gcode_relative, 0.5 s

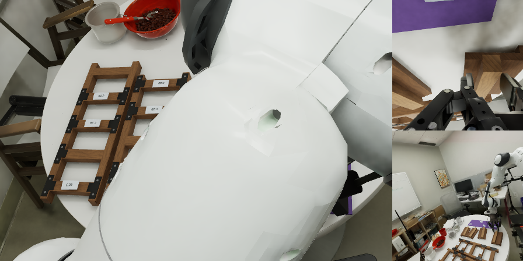R 348 -144 41, 8 67 -74, -94 30 17, 40. Camera -84 -175 853, 61 10 -79, -15 -96 -23

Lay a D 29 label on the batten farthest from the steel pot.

G91 G1 X-8.2 Y-110.3 Z16.5 A-13.0 B1.7 C-0.5 S39.8
